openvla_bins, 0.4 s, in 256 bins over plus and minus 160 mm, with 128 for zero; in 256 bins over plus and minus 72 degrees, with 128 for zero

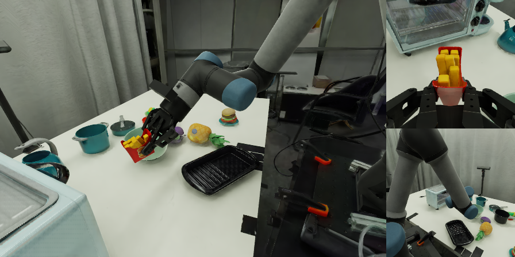R -130 46 511, -61 79 -4, -59 -42 69, 29. Camera 421, -4 -89 -46

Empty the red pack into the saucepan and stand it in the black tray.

129 94 142 139 130 119 0
